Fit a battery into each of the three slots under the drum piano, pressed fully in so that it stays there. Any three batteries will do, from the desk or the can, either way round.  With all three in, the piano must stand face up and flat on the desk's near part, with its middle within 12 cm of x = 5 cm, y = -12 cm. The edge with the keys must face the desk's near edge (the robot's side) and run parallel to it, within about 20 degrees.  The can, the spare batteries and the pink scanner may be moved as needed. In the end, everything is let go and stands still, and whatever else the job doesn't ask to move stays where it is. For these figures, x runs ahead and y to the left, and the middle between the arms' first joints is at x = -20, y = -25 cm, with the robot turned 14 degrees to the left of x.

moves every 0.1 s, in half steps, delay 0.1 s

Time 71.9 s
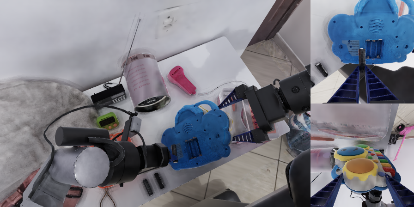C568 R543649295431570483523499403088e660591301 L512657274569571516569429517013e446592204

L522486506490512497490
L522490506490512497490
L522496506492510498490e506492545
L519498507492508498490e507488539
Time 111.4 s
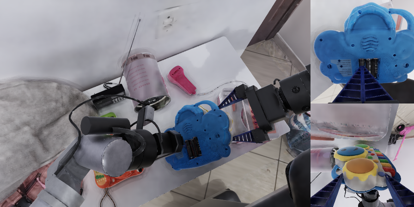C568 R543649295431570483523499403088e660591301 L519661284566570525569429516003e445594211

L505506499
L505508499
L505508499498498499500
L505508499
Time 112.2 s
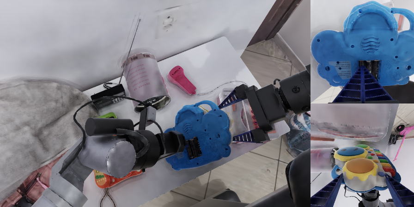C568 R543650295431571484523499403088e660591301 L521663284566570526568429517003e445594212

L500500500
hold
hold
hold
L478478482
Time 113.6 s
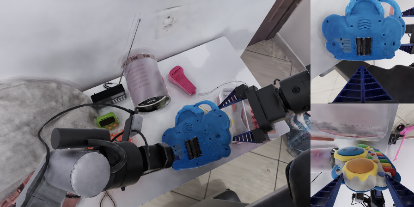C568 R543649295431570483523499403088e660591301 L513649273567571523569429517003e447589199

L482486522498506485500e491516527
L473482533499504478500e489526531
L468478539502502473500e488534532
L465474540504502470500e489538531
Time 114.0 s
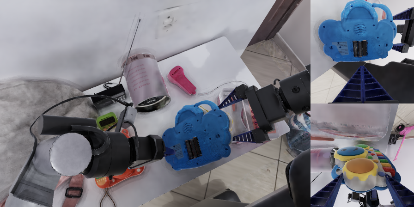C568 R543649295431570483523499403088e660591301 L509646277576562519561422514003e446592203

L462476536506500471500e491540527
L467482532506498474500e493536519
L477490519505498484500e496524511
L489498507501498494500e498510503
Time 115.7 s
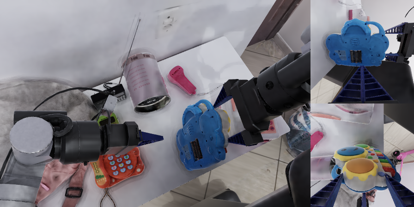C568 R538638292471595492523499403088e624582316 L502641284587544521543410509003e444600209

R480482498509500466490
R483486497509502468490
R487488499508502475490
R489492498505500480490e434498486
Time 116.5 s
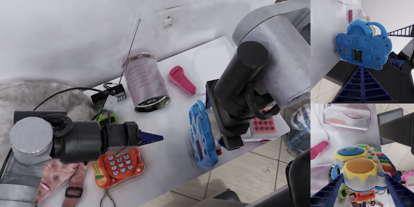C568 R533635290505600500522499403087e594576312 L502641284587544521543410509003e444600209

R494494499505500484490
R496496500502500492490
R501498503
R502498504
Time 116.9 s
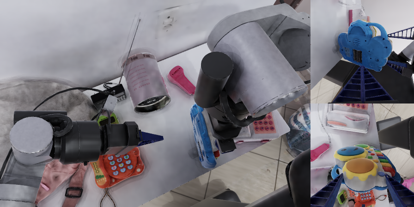C568 R532634289513599503523500403087e586575308 L502641284587544521543410509003e444600209

R502498504
R502498504
R502498504
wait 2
R501500503
R500502500
R500504500
R500504500
R500506500
R500506500
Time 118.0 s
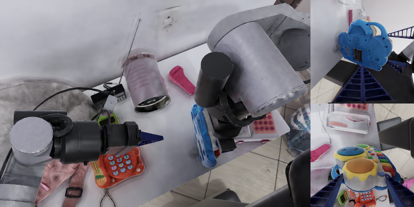C568 R532634290513599503523500403087e586575308 L502641284587544521543410509003e444600209

R500506500
R500506500
R501506498
R501506498
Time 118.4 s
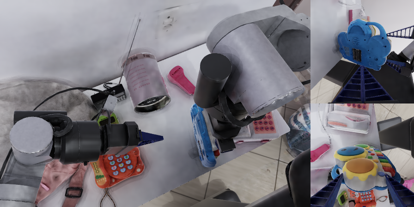C568 R532635290513599503523500403087e586575308 L502641284587544521543410509003e444600209

R500506500
R500506500
R500500500
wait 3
R480502495
R461504491
R452506488
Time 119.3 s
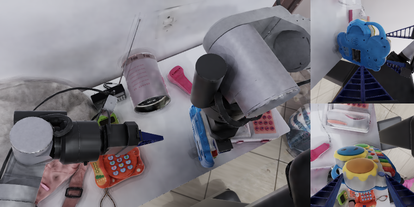C568 R529635289514599503522500403087e584575308 L502641284587544521543410509003e444600209

R453506489
R472504493
R476506493
R472508493
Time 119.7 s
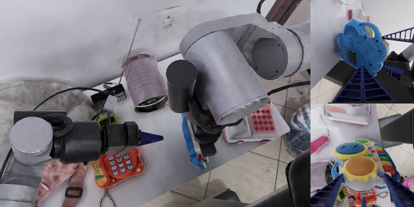C568 R521636287513599503522500403087e576576303 L502641284587544521543410509003e444600209

R470508492
R482506494
R486506496
R484506495
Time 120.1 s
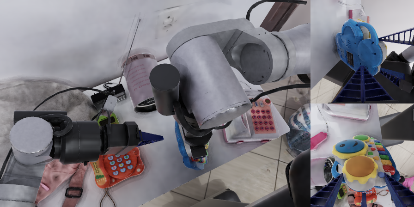C568 R518637286514599503522500403087e573577301 L502641284587544521543410509003e444600209

R484506495
R487506495
R487506495
R487506495
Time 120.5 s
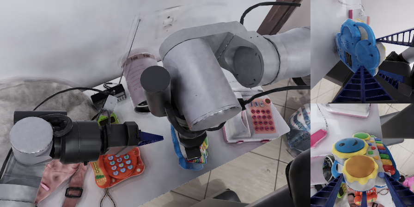C568 R515638286514599503522500403087e571577300 L502641284587544521543410509003e444600209

R487506495
R490504497
R495502497
R497502498
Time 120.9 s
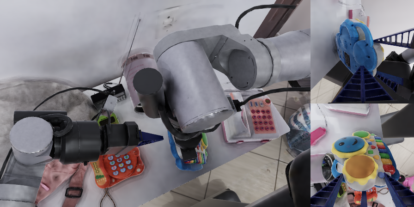C568 R513638285514599503522500403087e569578299 L502641284587544521543410509003e444600209

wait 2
L503500502
L505500503
L507500504
L507500504
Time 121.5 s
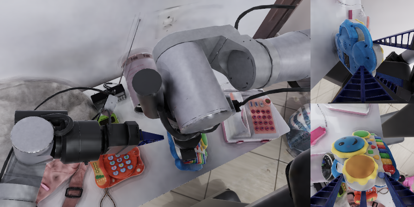C568 R513638285513599503522500403087e569578298 L503641285587544521543410510003e444600209

L505498503e504480505
Le502480504
hold
hold
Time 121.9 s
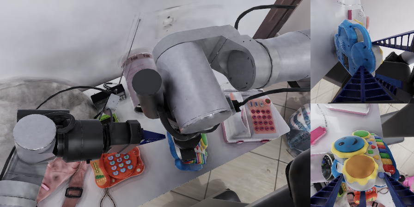C568 R513638285513599503522500403087e569578298 L504640285588544521543410510003e444598210

hold
R500500500500500500517
R500500500500500500517
R500500500500500500515
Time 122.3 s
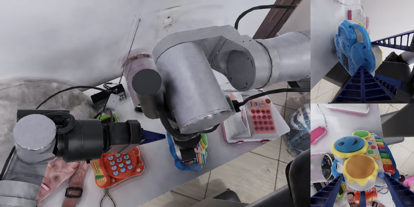C568 R513639285513599503523500403101e569578298 L504640285587544521543410510003e444598210

hold
hold
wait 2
R500496500498502511500
R500492500496502519500
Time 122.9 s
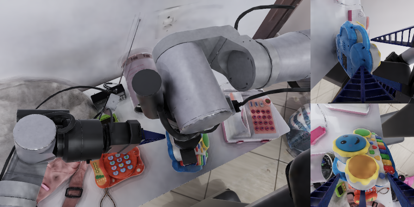C568 R512638285510599503522500402103e572578301 L504640285587544521543410510003e444598210

R504494500493502528500
R502502497491504534500
R505504499491504534500
R505504496493504535500e575540554
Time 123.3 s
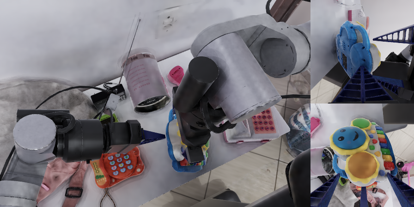C568 R512638285488599497518499402103e585580310 L504640285587544521543410510003e444598210

R504502498492504537500e577548550
R504502493490502536500
R504502498490504536500
R505504496490504536500
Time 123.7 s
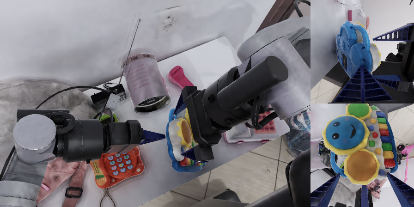C568 R512638285461592492515498401103e601587318 L504640285587544521543410510003e444598210

R507504497492504537500
R508504495493504535500
R508504495491504534500
R505504496490504536500
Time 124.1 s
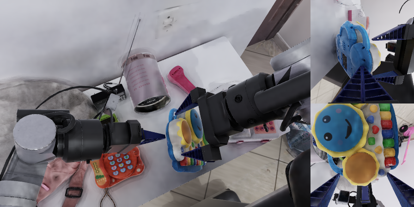C568 R512638285438577489512495401103e618595321 L504640285587544521543410510003e444598210

R505506496492504533500
R506508494492504530500
R501508494494502518500
R501512494
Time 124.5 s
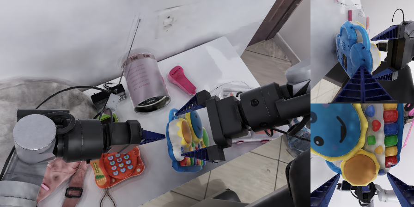C568 R512639284423563487511493401103e629602321 L504640285587544521543410510003e444598210

R496508495499500502500
R496510495
R498506496
hold
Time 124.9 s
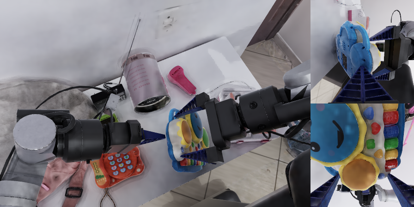C568 R511640284422562487511492401103e629604321 L504640285587544521543410510003e444598210

hold
hold
R502506501507506497500
R503508502511512493500
R503504495509506493500
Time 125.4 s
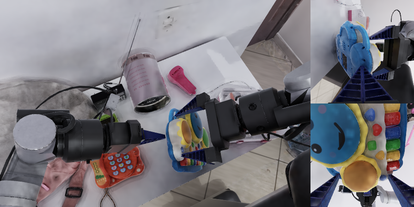C568 R511642284424564493505495400103e628604321 L504640285587544521543410510003e444598210

hold
hold
hold
hold
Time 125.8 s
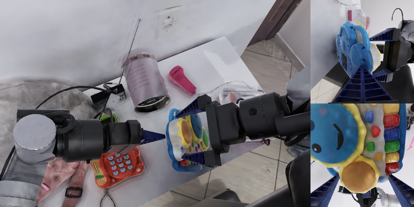C568 R511641284424565494505497400103e625603322 L504640285587544521543410510003e444598210

R500500500500500500460
R500500500500500500460
R500500500500500500460
R500500500500500500460
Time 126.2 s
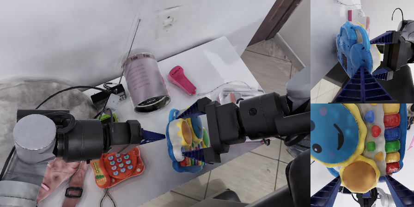C568 R511641284424565494505497400089e625603322 L504640285587544521543410510003e444598210

R500500500500500500460
R500500500500500500460
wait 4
L490496494
L479494488499498502500
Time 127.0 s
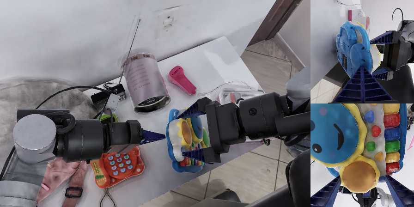C568 R511641284424565494505497400089e625603322 L504640285587544521543410509003e444598209

L475492487
L475492487499498502500
L475492487e506478490
L475490487498498503500e506478490
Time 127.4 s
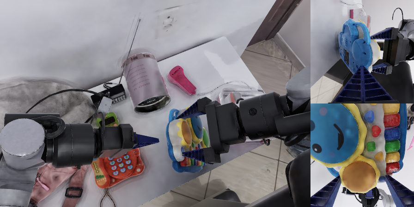C568 R511641284424565494505497400089e625603322 L499639282587545521544411510003e444596207

L473492486
L480492490
L480492490500498504500
L480488486499496506500
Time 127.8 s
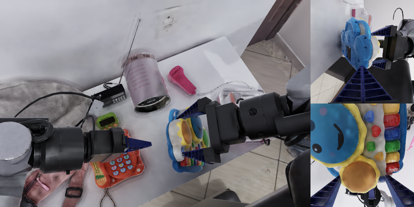C568 R511641284424565494505497400089e625603322 L494637279585547521546412511003e445593204

L479486485499496506500
L480486483497498505500
L480486483496496507500
L479486485498496508500
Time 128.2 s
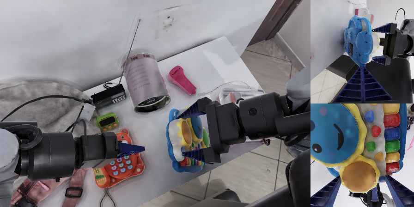C568 R511641284424565494505497400089e625603322 L490634276582552523550414515003e446591201

L481486484499498506500
L487492490
L469474470495492516500
L450454447490486529500
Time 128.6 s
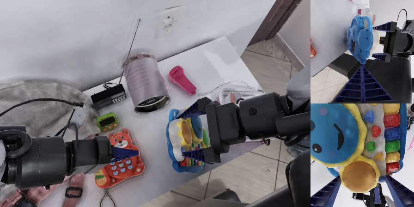C568 R511641284424565494505497400089e625603322 L485632271578558523555418519003e448589196

L443438438491484534500
L446442438490486533500
L446442438492486533500
L443440438492484533500
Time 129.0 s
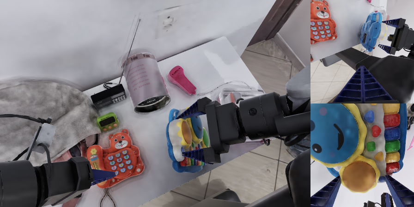C568 R511641284424565494505497400089e625603322 L475621259561575525569434530003e451585187

L468462464495490520500e501506491
L492486493e495510501
hold
hold
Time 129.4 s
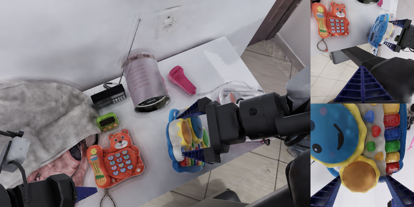C568 R511641284424565494505497400089e626603322 L469615253551582526574443536003e452585185

hold
hold
R515488509500494500490
R530478520498488499490
R533478538499480502490
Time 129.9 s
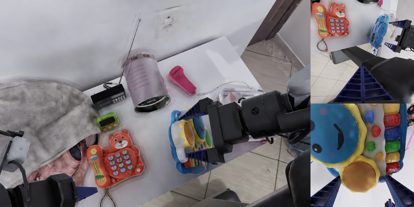C568 R515641284426567489511496401089e630602321 L469615253551582526574443536003e452585185

R534484541498470503490
R518498536499476495490
R503504527503480488490
R475518504509490477490
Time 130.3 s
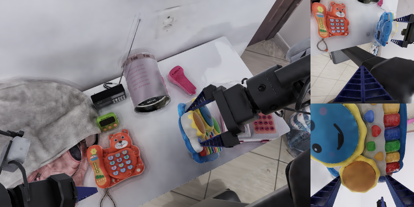C568 R520641289432570477528495404089e635601319 L469615253551582526574443536003e452585185

R456526488513498470490
R452534479517496468490
R455538485518498466490
R457542486518500466490
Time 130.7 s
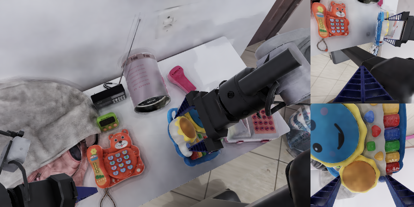C568 R512650286454587482531497405089e611597321 L469615253551582526574443536003e452585185

R459544487517500468490
R464548490517498468490
R467554492518500466490
R472556493518500466490
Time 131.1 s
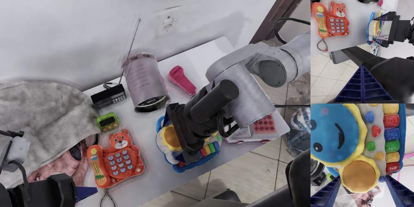C568 R506659283474596492532500405089e589594317 L469615253551582526574443536003e452585185

R474554494514500469490
R484532500508502482490
R487528502508502486490
R488532500508500482490
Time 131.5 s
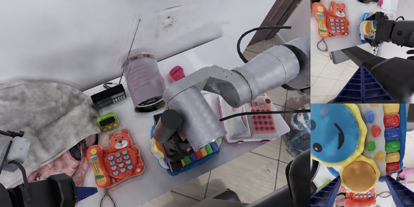C568 R502669282494600501532503405089e570595308 L469615253551582526574443536003e452585185

R489530496507500484490
R490522501507502488490
R493520500507500488490
R495518501504500489490e471520474
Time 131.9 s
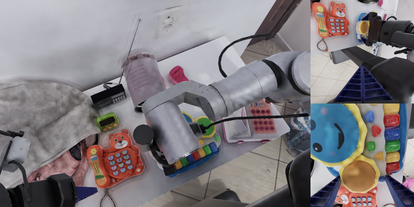C568 R501675281504600506533504406089e563597302 L469615253551582526574443536003e452585185

R496510502503502495490e483516485
R495508501502502497490
R496508500503500495490
R496510500503500495490
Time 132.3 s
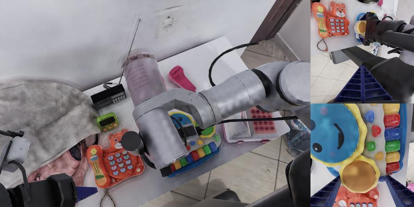C568 R500678281510599508534505406089e558599297 L469615253551582526574443536003e452585185

R496510500503500495490
R496510500503500495490
R496508502503500495490
R496504502
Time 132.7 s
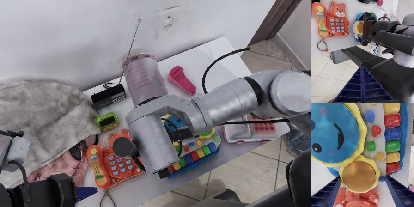C568 R500680280514599510534505406089e556601294 L469615253551582526574443536003e452585185

hold
hold
hold
R499498502500502500516
